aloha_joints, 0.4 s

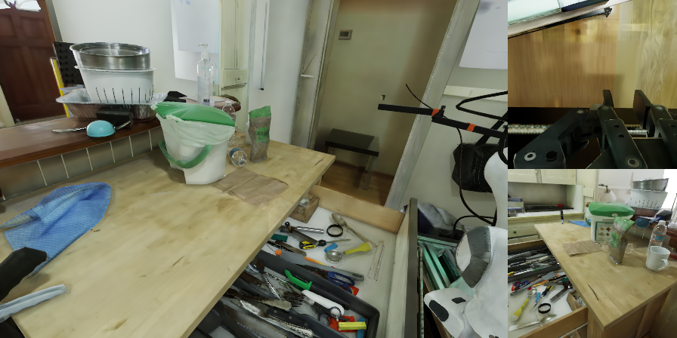R joints 31 6 15 -170 -31 175 91, 176 250 -120, 1 1 -100, 26 97 1, 28. Camera 465 538 423, 22 -87 -45, -96 -27 6
[0.534, 0.104, 0.269, -2.972, -0.541, 3.062, 1.592, 0.32]

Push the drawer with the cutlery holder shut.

[0.581, 0.134, 0.221, -2.955, -0.602, 3.065, 1.662, 0.31]
